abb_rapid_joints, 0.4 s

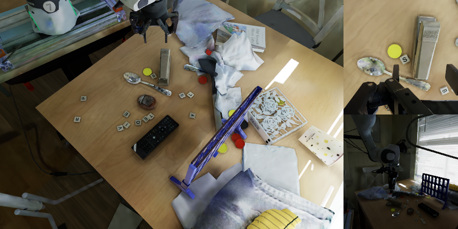R joints 5 -2 24 -149 5 147 60, 378 214 152, -3 3 -100, 56 83 1, 63. Camera 844 -68 676, -37 28 -89, 58 81 2
MoveAbsJ [5.1,-1.6,23.8,-149.0,4.6,146.9,59.7], vmax, fine, tool0;
g_MoveTo 62.6;

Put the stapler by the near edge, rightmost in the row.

MoveAbsJ [6.8,6.7,23.7,-146.7,-5.7,152.5,74.0], vmax, fine, tool0;
g_MoveTo 62.1;
